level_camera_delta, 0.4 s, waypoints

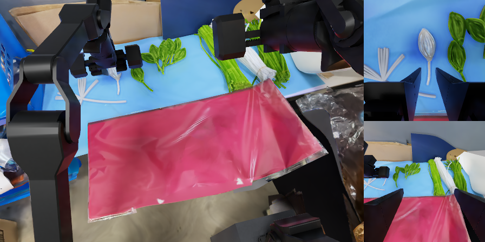R 130 277 348, -18 65 74, 97 0 23, 86. L -202 521 473, -7 95 30, 97 0 24, 25. Camera 581, 1 86 51, 100 -1 0

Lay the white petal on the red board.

R500500500500500500500 L503546506497500500499
